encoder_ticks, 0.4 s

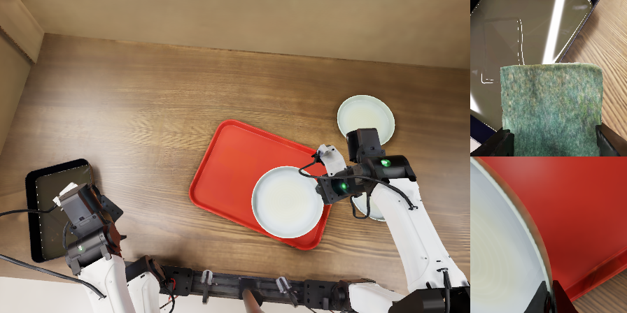R joints 8 86 65 -64 -17 -19, 259 -160 143, 3 31 -95, 47 -84 -26, 3. L joints 35 44 32 -45 -14 -16, 150 403 139, 30 49 -82, 83 -56 -3, 45. Camera 74 51 924, 31 2 -95, 9 -100 1
2140,3027,2784,1315,1852,1836,3,2446,2552,2409,1535,1888,1872,45

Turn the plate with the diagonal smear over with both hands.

2175,2994,2756,1351,1900,1873,0,2645,2712,2418,1697,2016,2036,34
